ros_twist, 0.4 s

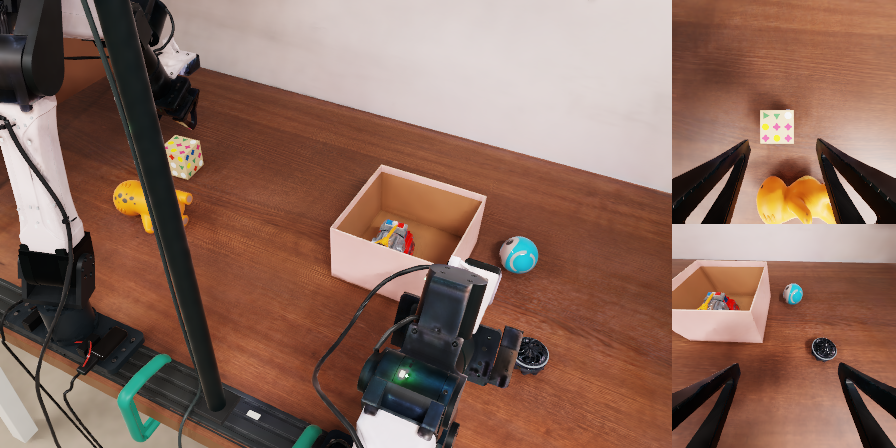R 191 -247 115, 85 0 -53, 2 -100 3, 99. L 396 369 124, 41 6 -91, 10 -99 -2, 69. Camera -318 -332 717, 66 35 -66, 46 -89 0

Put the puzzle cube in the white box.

right_twist: {linear: {x: 0.000, y: 0.000, z: 0.000}, angular: {x: 0.00, y: 0.00, z: 0.00}}
right_gripper: {position: 0.099}
left_twist: {linear: {x: 0.003, y: 0.023, z: -0.011}, angular: {x: 0.01, y: 0.00, z: 0.00}}
left_gripper: {position: 0.069}
